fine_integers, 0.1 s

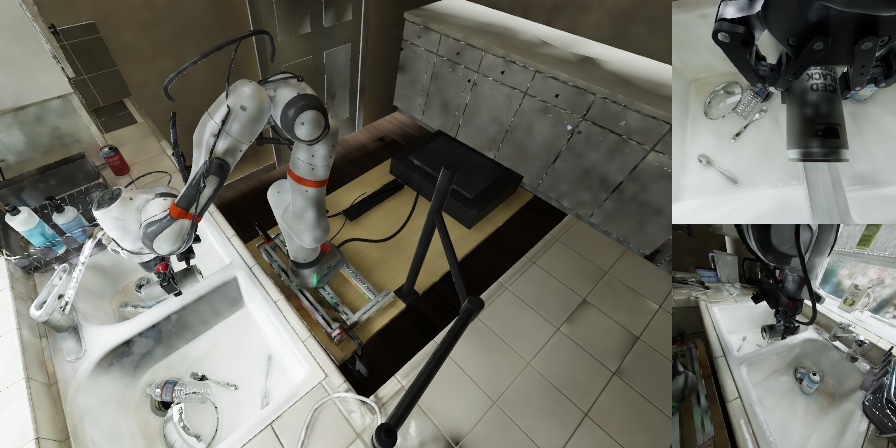R 384 -89 68, -2 10 -99, -17 -98 -10, 57. Camera 321 574 918, -41 -50 -77, -77 63 0
38445,-8906,6824,-30276,2547,441,5741

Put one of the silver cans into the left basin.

39266,-1318,3873,-30974,3117,449,5671
